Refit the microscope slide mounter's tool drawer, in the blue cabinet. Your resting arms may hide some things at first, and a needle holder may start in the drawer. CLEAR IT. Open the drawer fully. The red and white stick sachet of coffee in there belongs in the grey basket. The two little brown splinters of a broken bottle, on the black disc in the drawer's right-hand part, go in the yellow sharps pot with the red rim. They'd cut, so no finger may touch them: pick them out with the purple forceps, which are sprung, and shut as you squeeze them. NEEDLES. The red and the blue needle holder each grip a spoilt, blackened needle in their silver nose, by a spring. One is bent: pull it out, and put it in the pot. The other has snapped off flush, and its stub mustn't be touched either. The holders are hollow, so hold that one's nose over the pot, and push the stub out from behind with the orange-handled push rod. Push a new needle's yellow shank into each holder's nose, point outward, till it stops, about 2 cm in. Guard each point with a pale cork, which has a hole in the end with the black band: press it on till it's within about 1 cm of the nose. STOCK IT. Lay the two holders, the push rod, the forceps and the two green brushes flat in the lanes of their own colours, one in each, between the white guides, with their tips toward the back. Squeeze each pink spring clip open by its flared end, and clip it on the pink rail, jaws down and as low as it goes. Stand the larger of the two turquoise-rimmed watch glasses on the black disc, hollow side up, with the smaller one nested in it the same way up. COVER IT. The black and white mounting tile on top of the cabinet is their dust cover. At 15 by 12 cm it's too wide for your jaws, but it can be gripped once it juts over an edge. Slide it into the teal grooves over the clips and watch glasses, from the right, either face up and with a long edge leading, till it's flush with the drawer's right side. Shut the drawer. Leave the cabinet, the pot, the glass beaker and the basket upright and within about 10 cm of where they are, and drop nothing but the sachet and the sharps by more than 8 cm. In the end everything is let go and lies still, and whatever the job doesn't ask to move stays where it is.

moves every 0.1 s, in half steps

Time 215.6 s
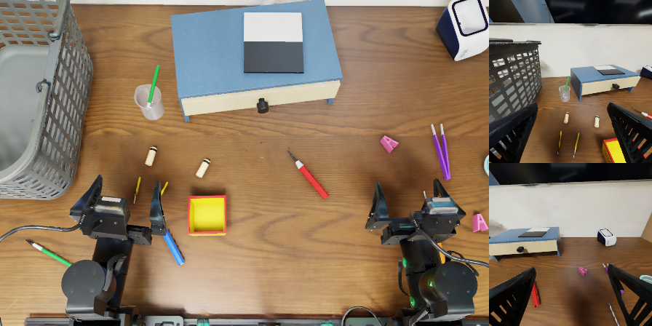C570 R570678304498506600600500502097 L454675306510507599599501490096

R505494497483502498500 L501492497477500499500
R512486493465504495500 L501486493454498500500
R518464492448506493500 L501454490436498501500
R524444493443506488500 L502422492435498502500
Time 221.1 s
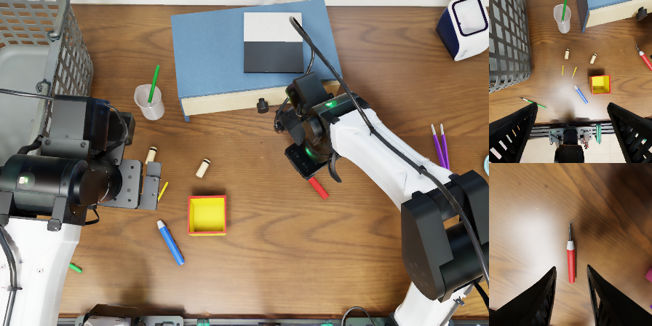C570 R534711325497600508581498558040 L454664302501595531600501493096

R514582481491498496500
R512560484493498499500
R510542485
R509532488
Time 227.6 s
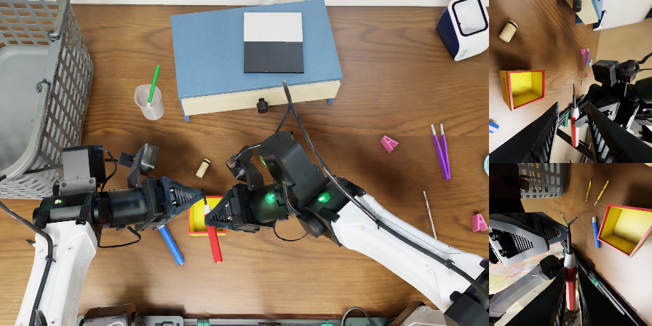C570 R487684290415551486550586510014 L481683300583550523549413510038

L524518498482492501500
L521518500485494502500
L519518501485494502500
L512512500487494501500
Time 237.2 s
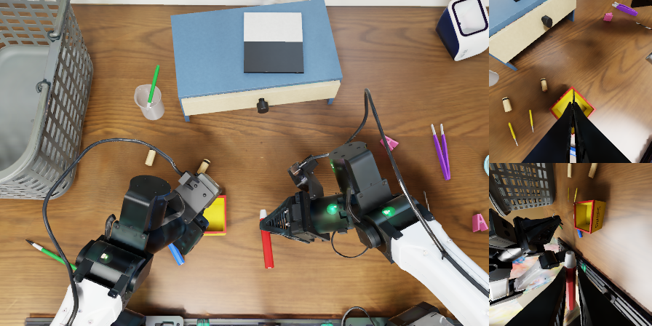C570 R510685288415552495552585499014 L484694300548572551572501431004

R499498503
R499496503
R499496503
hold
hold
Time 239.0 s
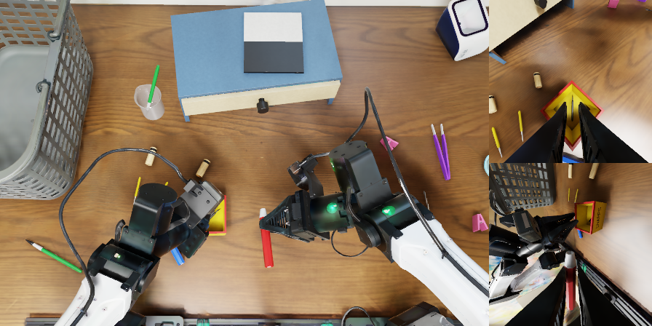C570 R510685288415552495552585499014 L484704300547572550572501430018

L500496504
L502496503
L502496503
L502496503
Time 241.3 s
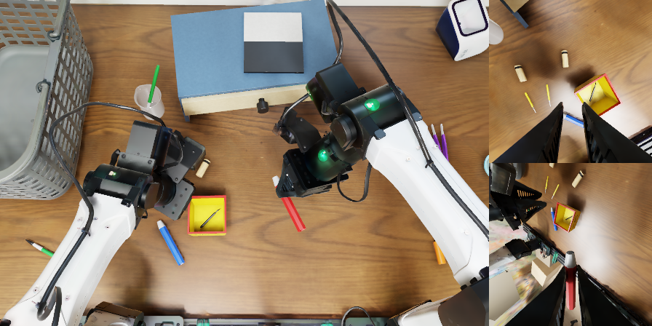C570 R518674301449584481576554536014 L470700309517596521587496450027

R519516513515484489490 L400556522447472541500
R515512506507492492490 L413546512457478533500
R511510503505496493490 L445526504475488521500
R509510504503498494490 L467514498488494511500
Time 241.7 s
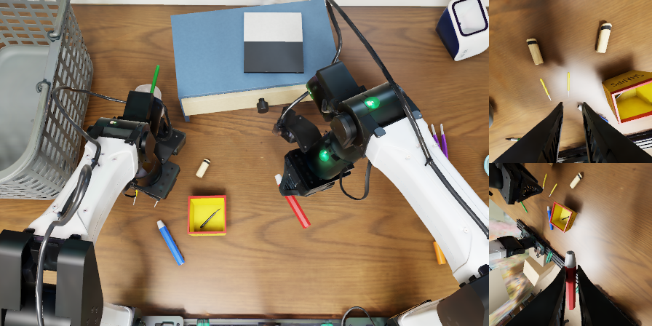C570 R519675302452586483576550542014 L459707312501600502592500460027

R505508502 L483506494494498506500
R504506500 L486504492494498506500
R502504499 L488504491493498504500
L489506488493498504500
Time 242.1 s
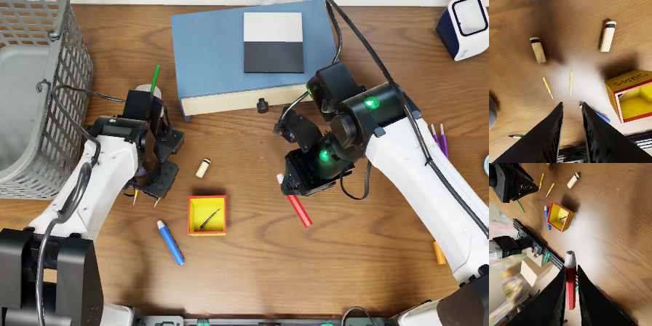C570 R520676302454587483576549542014 L458707312499600501592501461027

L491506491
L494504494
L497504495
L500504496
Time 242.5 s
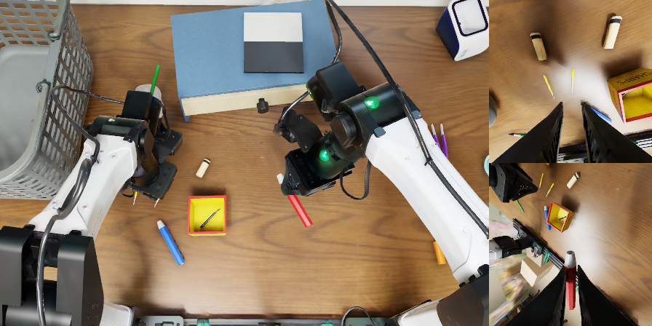C570 R520676302454587483576548542014 L457707312499600500592501461027

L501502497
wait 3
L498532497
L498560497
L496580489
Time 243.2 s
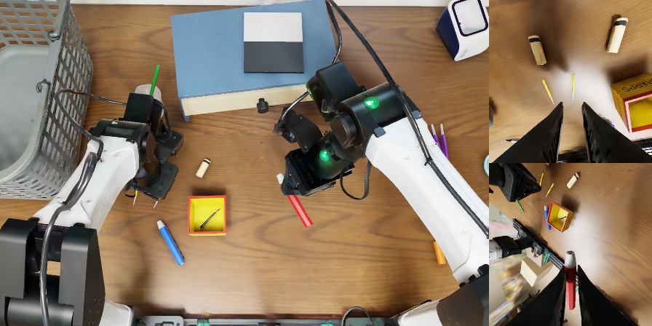C570 R520676302454587483576548542014 L457712313499600501592502461027

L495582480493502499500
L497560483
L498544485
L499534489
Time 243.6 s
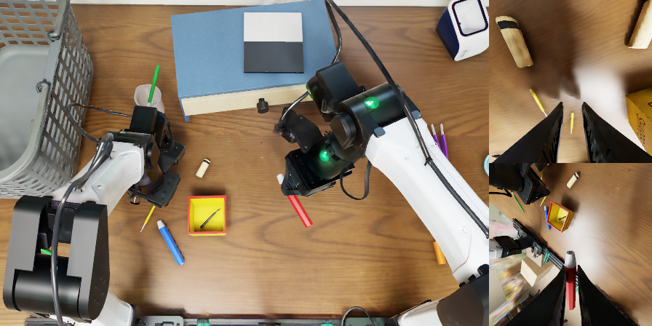C570 R520676302454587483577549542014 L457721312498600499592501462027

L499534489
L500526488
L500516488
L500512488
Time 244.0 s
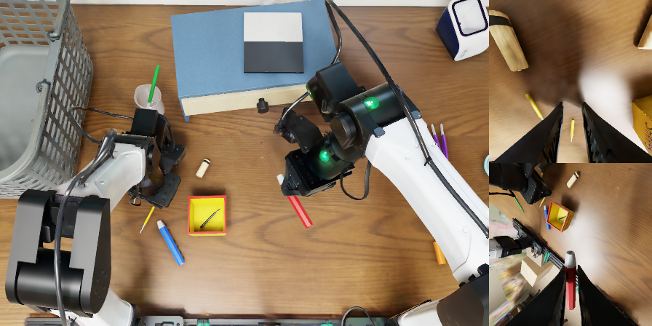C570 R520676302454587483577549542014 L457724312498600499592501462027

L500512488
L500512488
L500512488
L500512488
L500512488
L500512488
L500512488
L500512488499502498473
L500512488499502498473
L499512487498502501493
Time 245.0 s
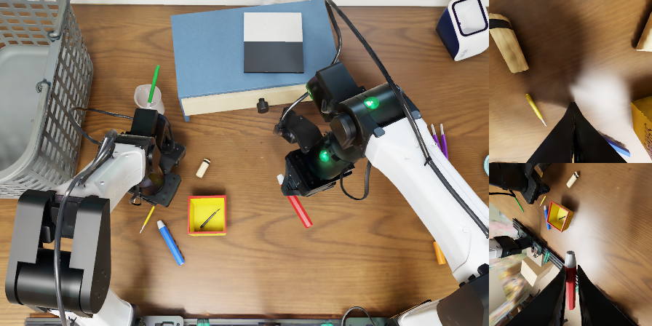C570 R520676302454587483577549542014 L457724312499600500592501462000

L498512485
L498512485
L498512485
L498512485
L498512485
L498512485
L498512485
L498512485
L498512485
L498512485
L498512485
L498512485
L498512485
L498512485
L498512485
L498512485
L498512485497502499527
L498512485496502500527
L500500500500500500516
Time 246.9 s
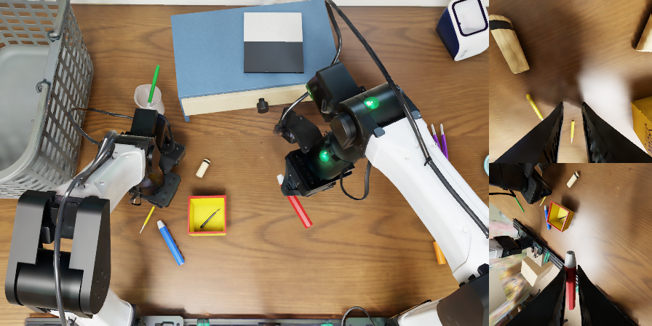C570 R520676302454587483577549542014 L457724312499600501592501462026

hold
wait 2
L500474500
L500446500
L477420513504486500500
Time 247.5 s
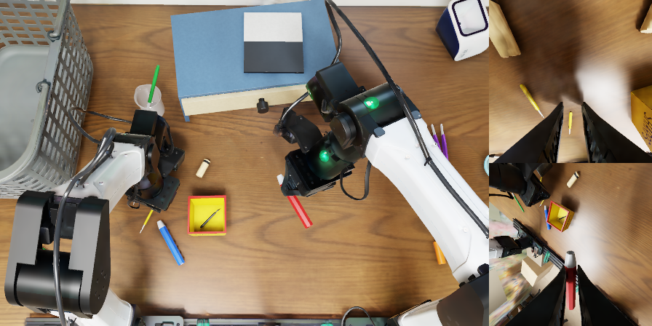C570 R520676302454587483577549542014 L456721309498600494593499463026

L455402534513472499500
L438410537515462498500
L433426528512458500500
L457450522509470500500
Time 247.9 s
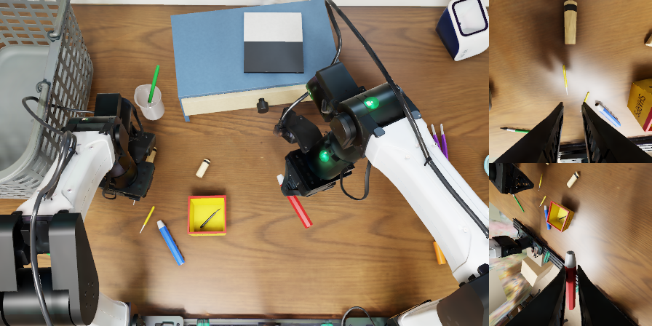C570 R520676302454587483577549542014 L446711311499600494598500480026

L481466520512484500500
L496474518512494500500
L500476516512496500500
L500476516512496500500
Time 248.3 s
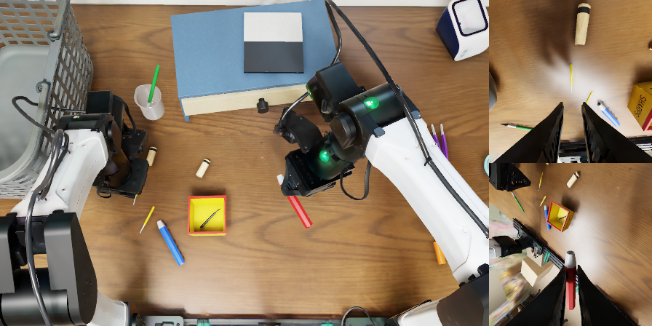C570 R520676302454587483577549542014 L445710312499600495599500484026

L500476516512496500500
L499478514509498500500
L500486512
L498494505
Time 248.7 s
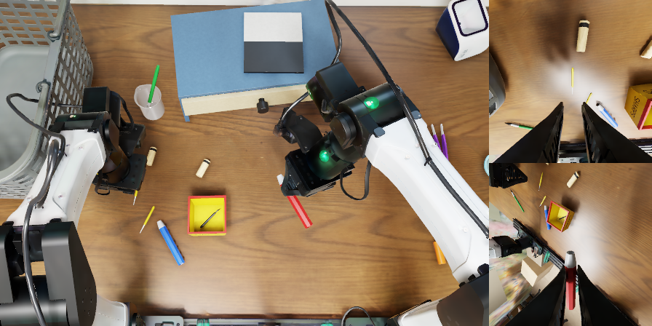C570 R520676302454587483577549542014 L444707314499600499599501485026

hold
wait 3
L502528499
L502558499
L502580492
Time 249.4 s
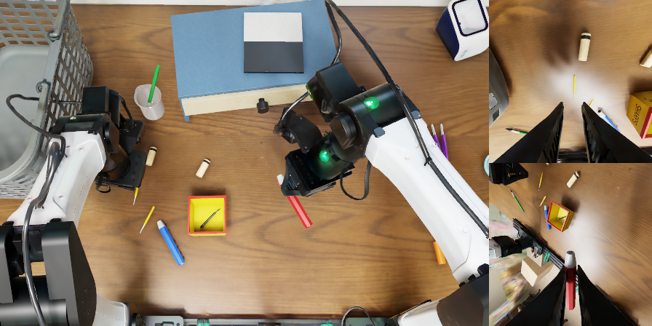C570 R520676302454587483577549542014 L444709317498600505599502485026

L505594472487500501500
L505584468484500500500
L504566470487500501500
L503556473488502500500
